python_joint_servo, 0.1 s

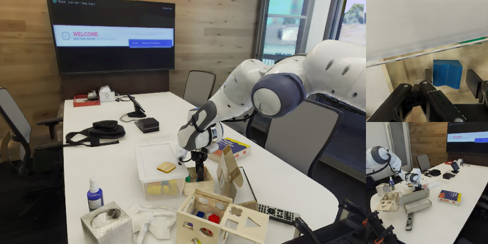R joints 25 72 -18 -71 20 137 115, 687 132 25, -5 -6 -100, 92 -40 -2, 52. Camera -110 582 643, 86 -38 -34, -40 -91 2
arm.servo_j([0.437, 1.264, -0.313, -1.244, 0.353, 2.384, 2.014])
arm.gripper.move(0.052)

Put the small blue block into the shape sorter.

arm.servo_j([0.431, 1.253, -0.299, -1.269, 0.372, 2.416, 1.992])
